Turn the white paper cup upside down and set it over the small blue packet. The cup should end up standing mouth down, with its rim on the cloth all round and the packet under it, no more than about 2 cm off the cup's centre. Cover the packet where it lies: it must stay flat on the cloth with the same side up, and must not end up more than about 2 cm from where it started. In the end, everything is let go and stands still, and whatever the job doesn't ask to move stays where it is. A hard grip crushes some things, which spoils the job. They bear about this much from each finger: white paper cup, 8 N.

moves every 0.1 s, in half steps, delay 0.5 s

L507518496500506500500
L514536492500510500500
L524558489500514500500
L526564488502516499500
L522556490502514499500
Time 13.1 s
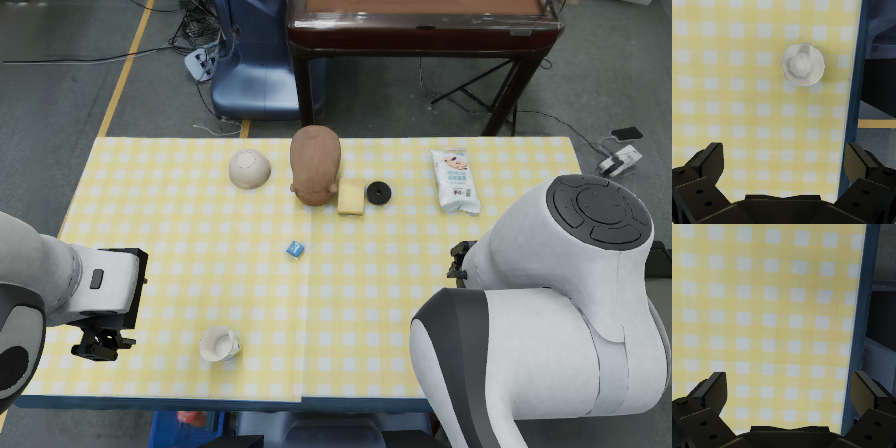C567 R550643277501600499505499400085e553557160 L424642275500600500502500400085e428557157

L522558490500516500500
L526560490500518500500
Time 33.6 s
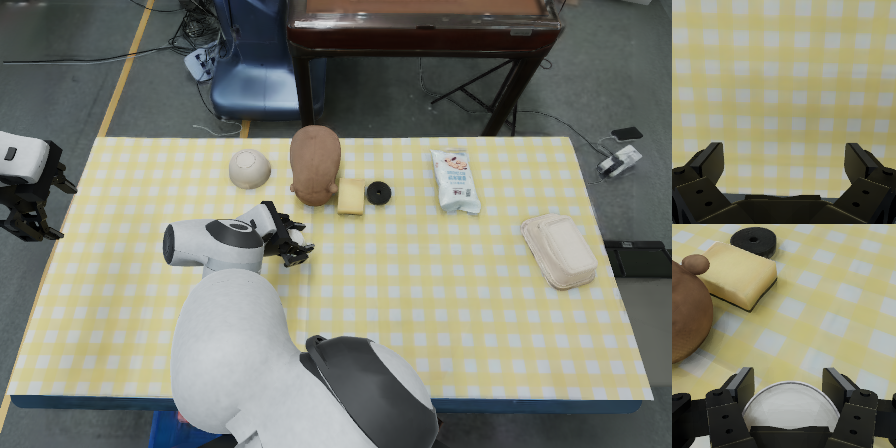C567 R484703330564570531544500410050e497584234 L376653322500600500502500400085e422553217

R488478493501500502506
R478462488
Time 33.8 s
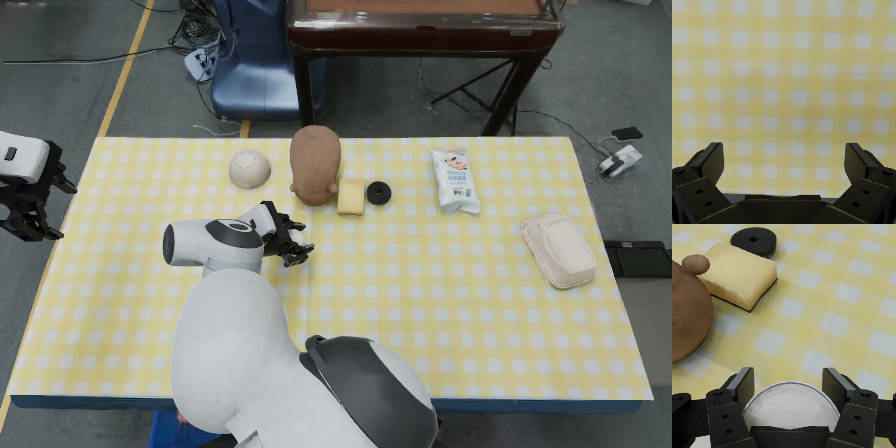C567 R484703330564570531544500410051e497584235 L376653322500600500502500400085e422553217

R460434476
R448422471
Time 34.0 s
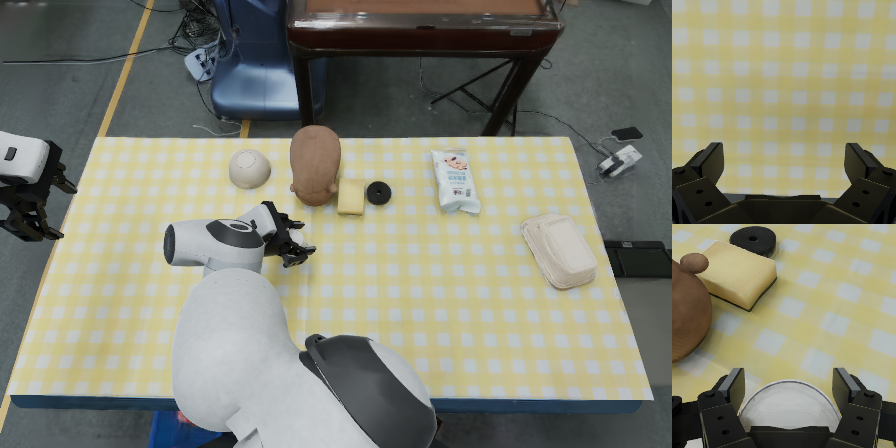C567 R484704330564570531544500410065e497584235 L376653322500600500502500400085e422553217

R443416469
R447418469
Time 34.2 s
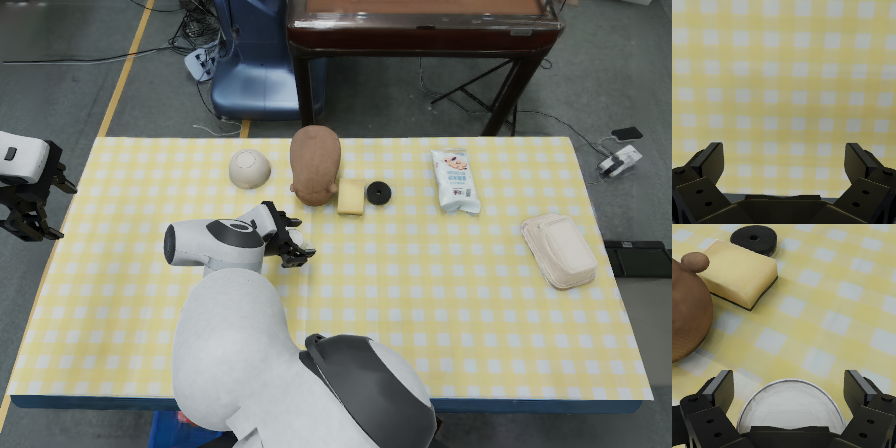C567 R484704330564571531544500410076e497584235 L376653322500600500502500400085e422553217

R460438476
R470454482
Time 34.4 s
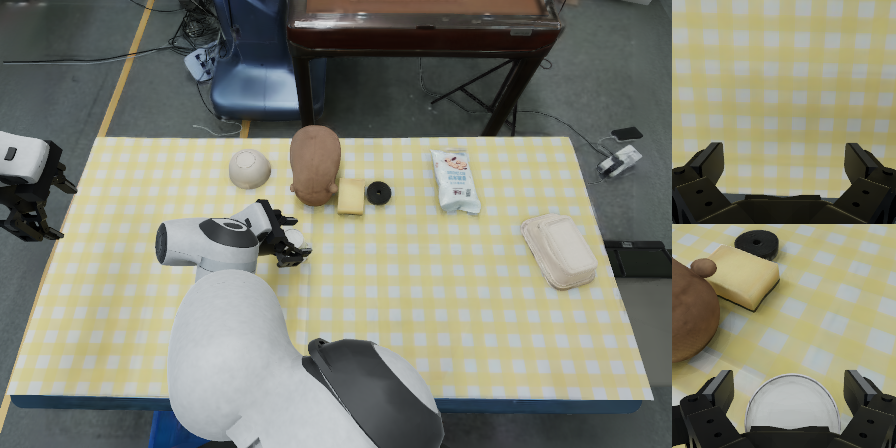C567 R480697328563571532544501410076e499581232 L376653322500600500502500400085e422553217

R487482491
R499496496
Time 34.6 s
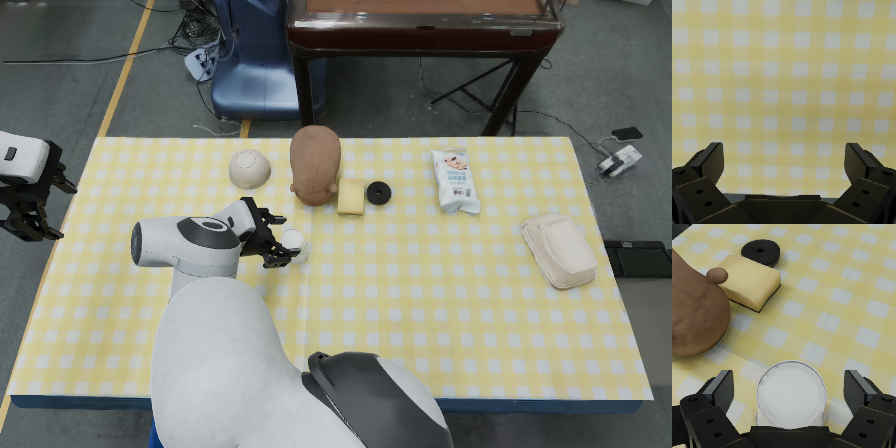C567 R473688325563571532544501410076e499578229 L376653322500600500502500400085e422553217

hold
hold
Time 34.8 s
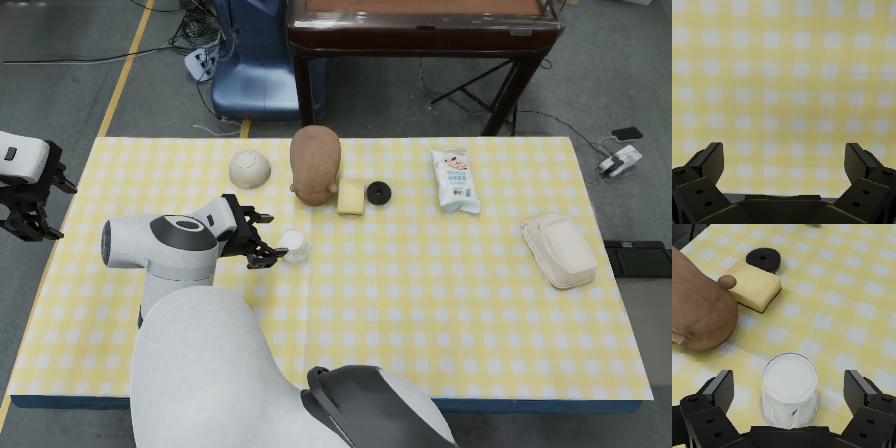C567 R469682323563571532544501410076e500576228 L376653322500600500502500400085e422553217

hold
hold
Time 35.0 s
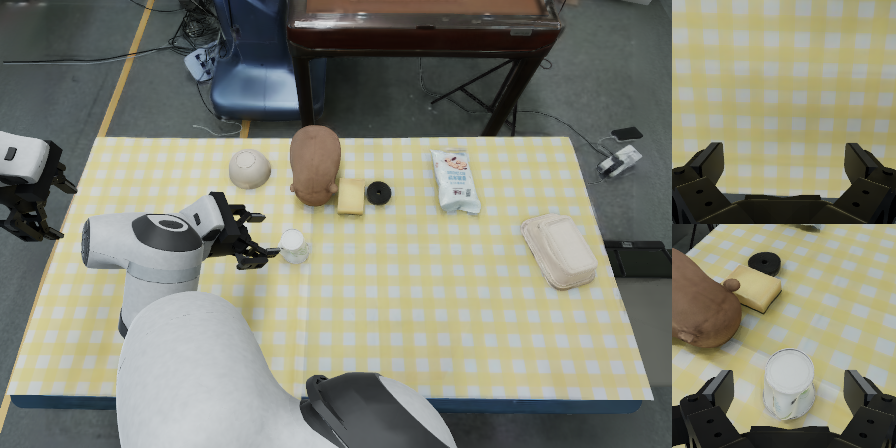C567 R467678322563571531544501410076e500575227 L376653322500600500502500400085e422553217

hold
hold
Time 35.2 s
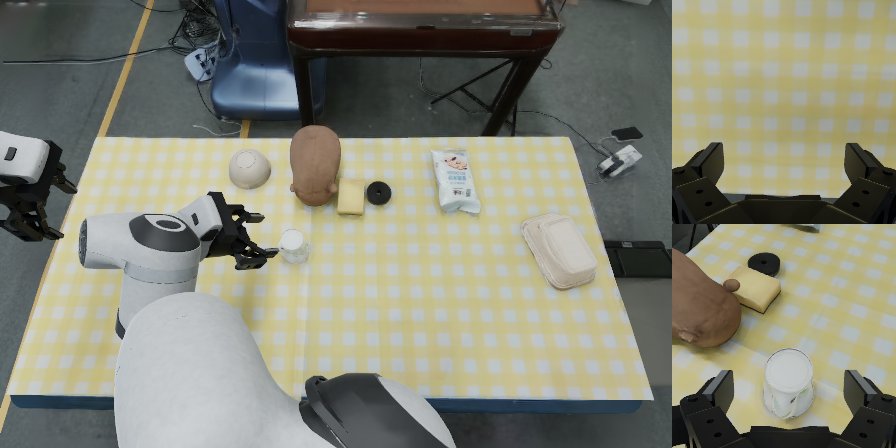C567 R467678322564571531543501410076e500575226 L376653322500600500502500400085e422553217

hold
hold
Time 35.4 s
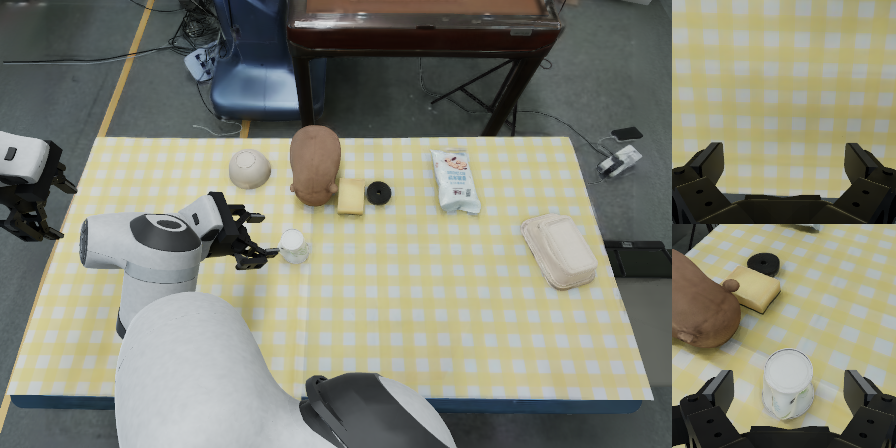C567 R467678322564571531543501410076e500575226 L376653322500600500502500400085e422553217

hold
hold
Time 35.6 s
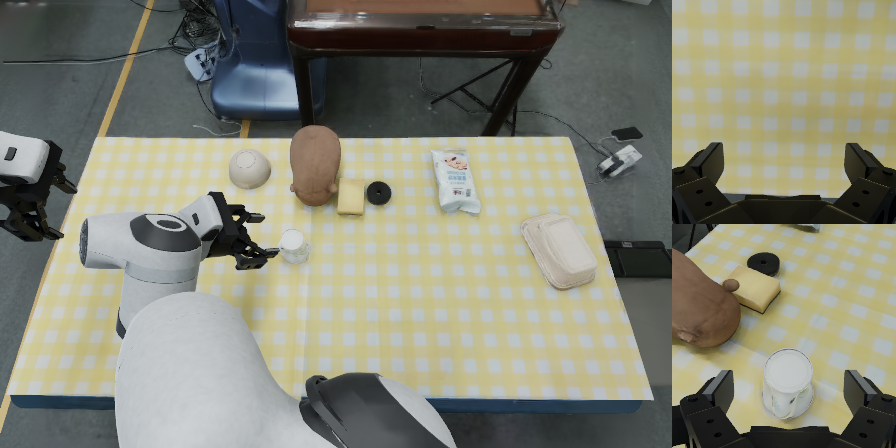C567 R467678322564571531543500410076e500575226 L376653322500600500502500400085e422553217

hold
hold
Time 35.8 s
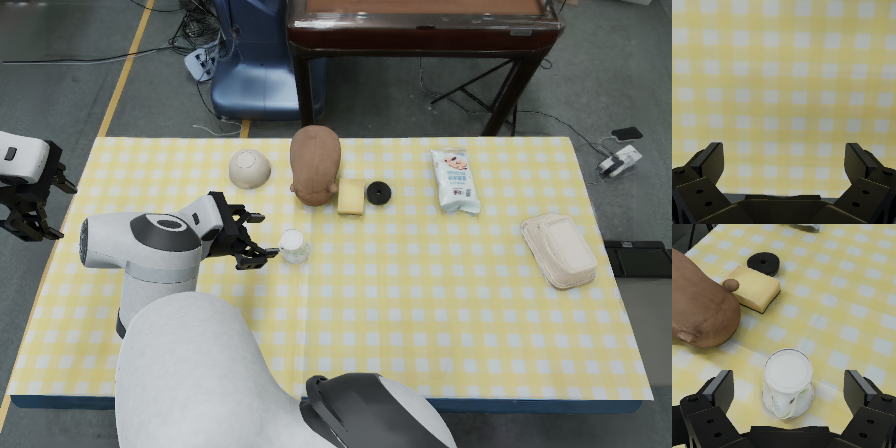C567 R467678322563571531543500410076e500575226 L376653322500600500502500400085e422553217

hold
hold
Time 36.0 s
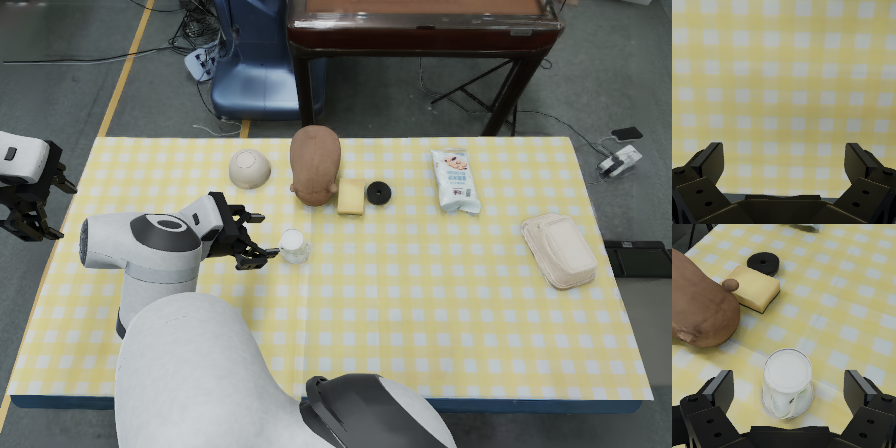C567 R467678321563571531544500410076e500575226 L376653322500600500502500400085e422553217

done
